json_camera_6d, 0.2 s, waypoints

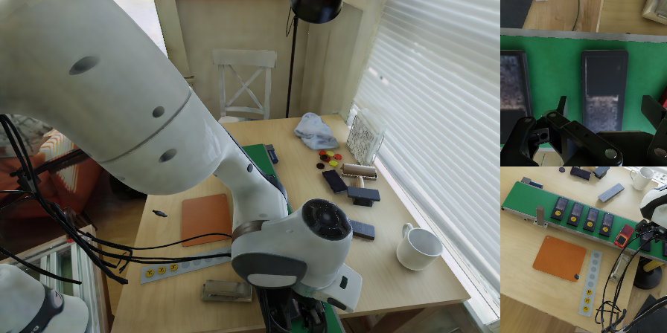R 111 323 566, 2 74 67, -26 -65 72, 88. Camera 679, -2 -74 -68
{"arm": {"position": [0.111, 0.323, 0.566], "rotation": [-0.965, 0.192, -0.177, -0.261, -0.647, 0.717], "gripper": 0.088}}

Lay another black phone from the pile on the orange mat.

{"arm": {"position": [0.114, 0.323, 0.565], "rotation": [-0.966, 0.192, -0.175, -0.259, -0.649, 0.716], "gripper": 0.089}}
